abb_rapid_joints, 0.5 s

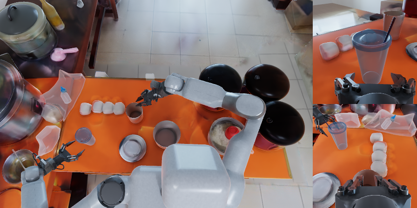R joints 52 71 -89 88 87 -23 -35, 465 179 243, -5 67 -74, 100 7 0, 29. L joints 138 -37 -84 -85 -51 -17 62, 239 535 86, 69 -53 -50, -61 -79 0, 88. Camera 4 50 1290, 40 1 -92, 3 -100 0
T_ROB_R: MoveAbsJ [51.6,70.5,-88.7,87.6,87.5,-22.8,-35.1], vmax, fine, tool0;
T_ROB_R: g_MoveTo 28.7;
T_ROB_L: MoveAbsJ [138.1,-36.8,-84.3,-85.4,-51.1,-17.2,62.0], vmax, fine, tool0;
T_ROB_L: g_MoveTo 87.9;

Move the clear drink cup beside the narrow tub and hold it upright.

T_ROB_R: g_MoveTo 30.3;
T_ROB_L: MoveAbsJ [137.1,-35.7,-82.4,-86.0,-50.7,-17.1,59.6], vmax, fine, tool0;
T_ROB_L: g_MoveTo 89.3;
